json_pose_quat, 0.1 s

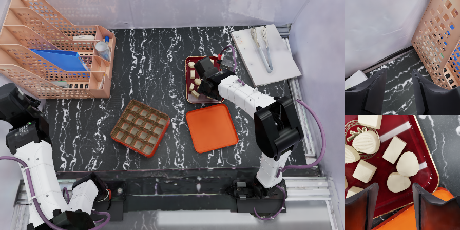R 398 -145 39, 46 -22 -86, -43 -90 0, 50. L 259 518 246, 47 78 -42, 88 -46 13, 39. Camera -10 23 894, 34 0 -94, -1 -100 -1
{"right": {"position": [0.398, -0.145, 0.039], "rotation": [0.061, 0.941, -0.214, 0.256], "gripper": 0.050}, "left": {"position": [0.259, 0.518, 0.246], "rotation": [0.231, -0.702, -0.465, -0.488], "gripper": 0.039}}

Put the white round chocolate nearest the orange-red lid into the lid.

{"right": {"position": [0.396, -0.149, 0.026], "rotation": [0.061, 0.946, -0.206, 0.245], "gripper": 0.049}, "left": {"position": [0.259, 0.518, 0.245], "rotation": [0.231, -0.701, -0.465, -0.488], "gripper": 0.040}}
